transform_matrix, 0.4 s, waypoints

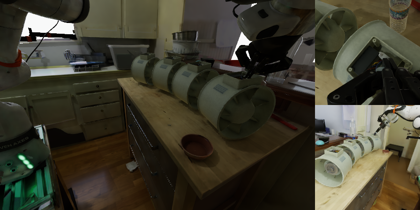R 628 -485 234, 58 31 -75, 21 -95 -23, 5. Camera 141 -597 321, 60 66 -45, 75 -66 3
matrix: 0.786 0.211 0.582 0.628 0.026 -0.951 0.309 -0.485 0.618 -0.228 -0.752 0.234; gripper: 0.005

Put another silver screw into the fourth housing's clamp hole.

matrix: 0.791 0.213 0.574 0.627 0.023 -0.947 0.320 -0.485 0.612 -0.240 -0.754 0.234; gripper: 0.020
